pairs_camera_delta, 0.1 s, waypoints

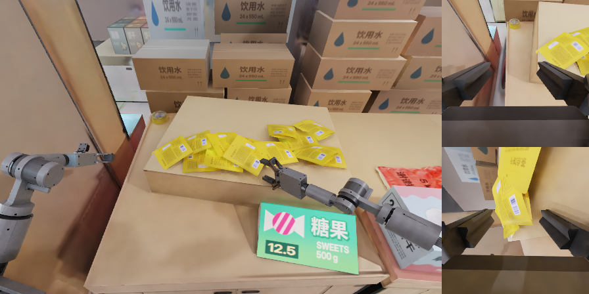R 184 96 920, -58 -25 78, 21 87 44, 74. L -473 39 839, 1 -1 100, 100 0 -1, 74. Base. Camera 934, 0 -74 -67

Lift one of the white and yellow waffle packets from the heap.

R: position x=-1 y=-2 z=+5 rotation rx=-2.1 ry=-0.4 rz=-1.7 | L: position x=+0 y=+1 z=+0 | base forward=+0 left=+0 turn_left=+0.0
